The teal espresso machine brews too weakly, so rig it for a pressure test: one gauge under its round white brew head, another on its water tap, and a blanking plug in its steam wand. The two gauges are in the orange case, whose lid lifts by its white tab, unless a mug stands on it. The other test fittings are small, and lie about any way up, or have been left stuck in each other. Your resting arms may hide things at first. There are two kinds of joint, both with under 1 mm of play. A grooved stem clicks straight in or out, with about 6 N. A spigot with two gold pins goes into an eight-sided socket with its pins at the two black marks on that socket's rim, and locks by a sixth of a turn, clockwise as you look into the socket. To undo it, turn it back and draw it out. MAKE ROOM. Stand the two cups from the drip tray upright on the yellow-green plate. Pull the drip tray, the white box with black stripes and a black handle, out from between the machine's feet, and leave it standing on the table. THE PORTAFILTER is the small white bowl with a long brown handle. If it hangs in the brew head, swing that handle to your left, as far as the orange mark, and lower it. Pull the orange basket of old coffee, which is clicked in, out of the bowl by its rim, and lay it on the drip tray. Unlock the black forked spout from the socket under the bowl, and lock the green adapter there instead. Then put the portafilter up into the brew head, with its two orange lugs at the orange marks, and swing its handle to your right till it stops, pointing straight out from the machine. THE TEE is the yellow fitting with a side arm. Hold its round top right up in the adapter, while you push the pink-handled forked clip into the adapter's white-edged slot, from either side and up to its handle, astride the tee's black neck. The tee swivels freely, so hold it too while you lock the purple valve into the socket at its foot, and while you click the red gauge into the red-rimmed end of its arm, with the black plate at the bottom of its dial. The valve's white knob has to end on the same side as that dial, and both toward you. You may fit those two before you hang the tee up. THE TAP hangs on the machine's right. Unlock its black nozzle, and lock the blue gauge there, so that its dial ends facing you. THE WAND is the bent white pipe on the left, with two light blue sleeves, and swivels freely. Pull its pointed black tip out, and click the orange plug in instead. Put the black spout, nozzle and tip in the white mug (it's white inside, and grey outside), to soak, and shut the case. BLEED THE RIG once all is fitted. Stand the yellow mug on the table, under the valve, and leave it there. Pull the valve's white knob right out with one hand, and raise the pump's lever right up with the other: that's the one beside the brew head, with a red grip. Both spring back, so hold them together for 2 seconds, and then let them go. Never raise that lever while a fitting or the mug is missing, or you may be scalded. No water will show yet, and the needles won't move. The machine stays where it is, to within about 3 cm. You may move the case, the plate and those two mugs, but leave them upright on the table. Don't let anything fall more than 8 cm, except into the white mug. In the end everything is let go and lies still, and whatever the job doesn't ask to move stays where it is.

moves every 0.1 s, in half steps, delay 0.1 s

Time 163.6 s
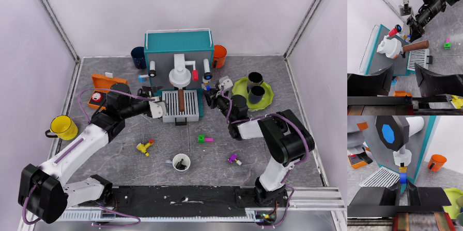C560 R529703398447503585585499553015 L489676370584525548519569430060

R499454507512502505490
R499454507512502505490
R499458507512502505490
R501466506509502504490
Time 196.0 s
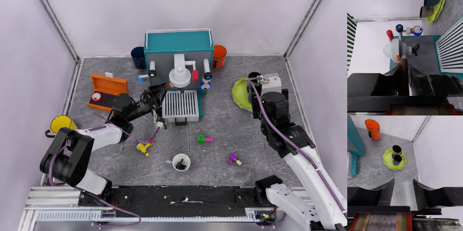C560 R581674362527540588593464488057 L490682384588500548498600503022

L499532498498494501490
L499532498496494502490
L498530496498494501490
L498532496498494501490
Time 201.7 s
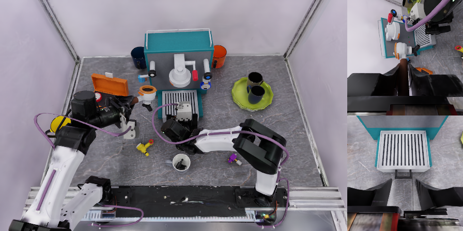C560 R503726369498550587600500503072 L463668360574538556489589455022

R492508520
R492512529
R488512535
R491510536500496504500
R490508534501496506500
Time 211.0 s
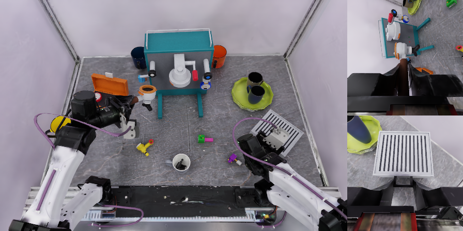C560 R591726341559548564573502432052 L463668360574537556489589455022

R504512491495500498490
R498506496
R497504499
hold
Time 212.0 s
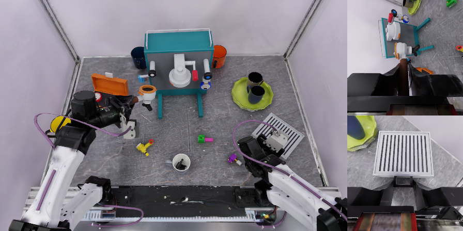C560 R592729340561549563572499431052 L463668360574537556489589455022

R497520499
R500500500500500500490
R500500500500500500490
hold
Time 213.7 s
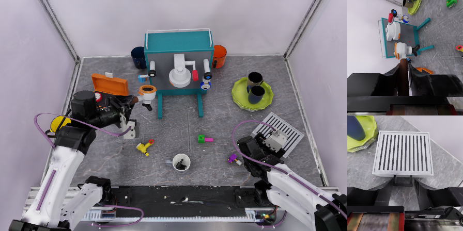C560 R593730340561547563572499431065 L463668360574537556489589455022

R500484478499506498500 L523494493509510500490
R500472451496510496500 L547486486520520499490
R485454452494500492500 L580484469531536500490
R482444460494494487500 L601488456538546499490
R480442474490476485500 L614500447538552501490
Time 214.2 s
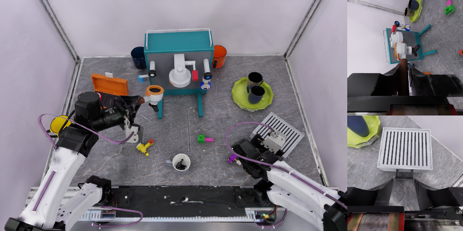C560 R587726337558551564574500433065 L471665356581532549485592465022

R475442486487462482500 L621504446538552501490
R462430492487444484500 L619506447538552499490
R448422495484430486500 L616510451536550500490
R429410493480414487511 L601516461530542501490
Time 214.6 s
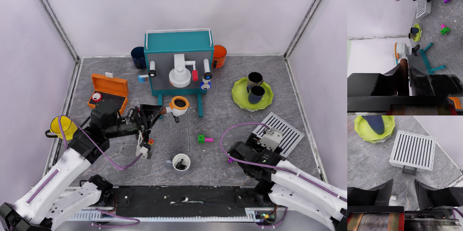C560 R580717336545551573586498448065 L490664346593525528478597488022

R419404489478404487511 L589522464526538503490
R405394485478392487508 L564522472519528502490
R397390482479386488500 L545516478513522500490
R393390478482382491500 L525514487507512501490
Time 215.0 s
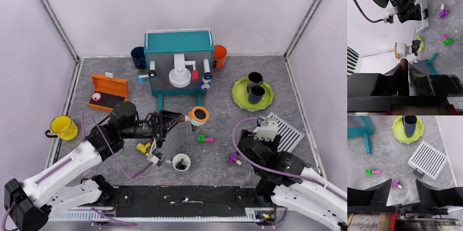C560 R568700335510556582599498489075 L503667340596525512475597502022

R390390477487382496500 L513516494503508501490
R387394480487384497500 L506514495
R384398482487384497500 L503512496
R380404488490388498500 L503514496
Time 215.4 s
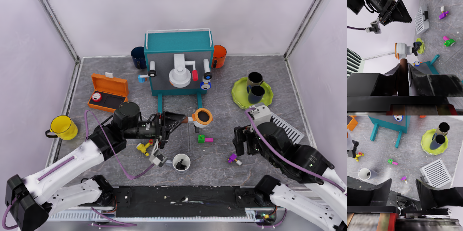C560 R555681333472561574593499536075 L505667340596525510475597505022

R381408490492390502500 L503514496
R390422495494402505500 L503514496
R402432500496414506500 L502514499
R410446503498426505500 L502512499
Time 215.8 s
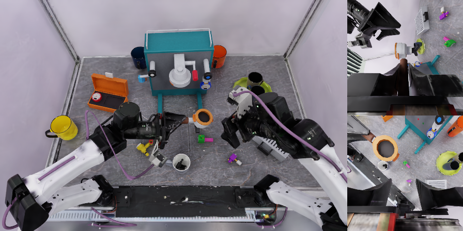C560 R539668335445567550569503572075 L506668339597524508475597505022

R418454505498434505500 L500506500
R433458509502448508500
R444466513502460508500
R464476504504474507500
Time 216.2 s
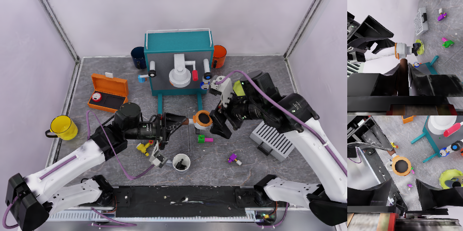C560 R528663338434569531548507587075 L506669339597525508475597505022

R478482500505482506500
R487484496505488506500
R488484495505488506500
R487484497506490508500
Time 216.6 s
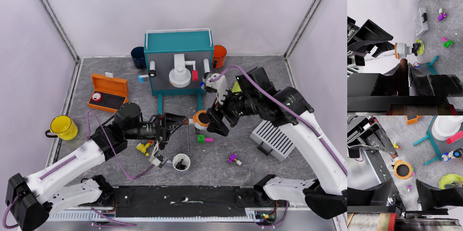C560 R526663338433569527544508589075 L506669339597525508475597505022

R488484499506490508500
R488486499505492506500
R490486503505494506500
R493488504504496504500
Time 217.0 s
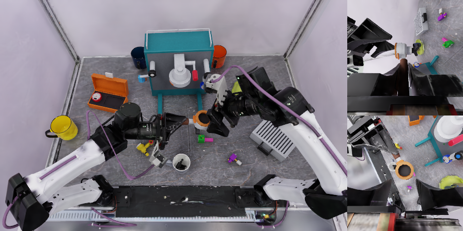C560 R526662337431568525541508591075 L506669339597525508475597505022

R496492504
R496496504
R498498505
R498500505
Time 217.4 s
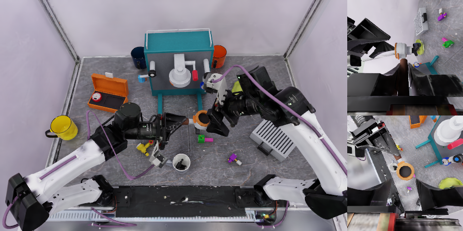C560 R525661337429566525539507592075 L506669339597525508475597505022

hold
hold
hold
hold
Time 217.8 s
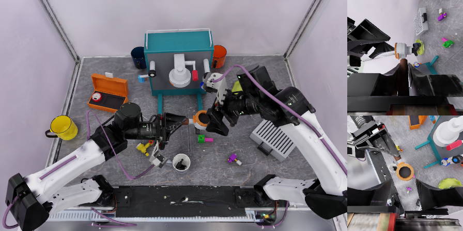C560 R525660338429566525539507592075 L506669339597525508475597505022

R493506508501504502500
R486510516504504504500
R481518516502504504500
R482528513
R483530506
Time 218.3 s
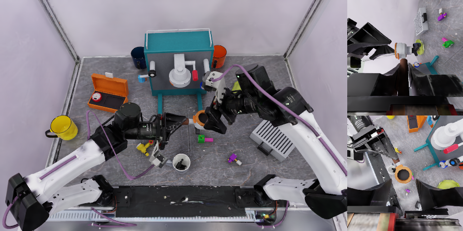C560 R523660340428564527539505592075 L506669339597525508475597505022

R484532504496504496500
R490528503496504496500
R497524504496506496500
R502522504496506496500
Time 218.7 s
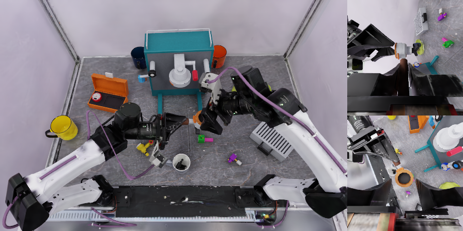C560 R520662340427563526538506592075 L506669339597525508475597505022

R503520501496506496500
R504518500496506496500
R504518500496506496500
R504516500496506496500
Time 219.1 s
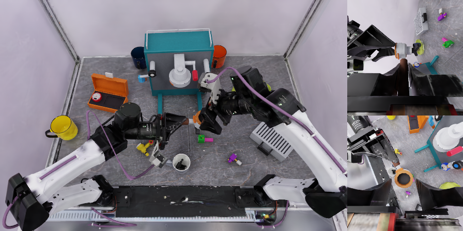C560 R520663340427563526538506592075 L506669339597525508475597505022

R502510499
R502504499
hold
hold
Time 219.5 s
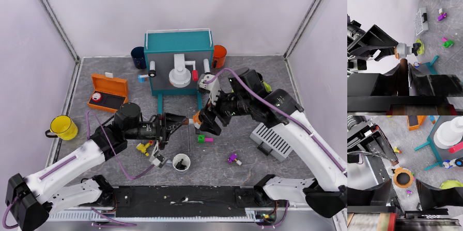C560 R520665340429565527541507591075 L506669339597525508475597505022

hold
R500498500500498500460
R500498500500498500460
R499498498500498500460
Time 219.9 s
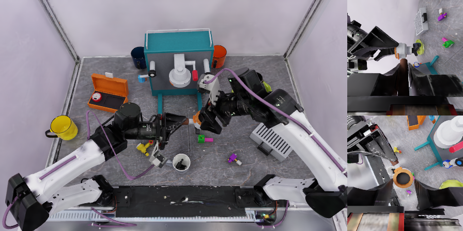C560 R520665341429565527541507591065 L506669339597525508475597505022

R500498500500498500460
R500498500500498500460
R500498500500498500460
hold
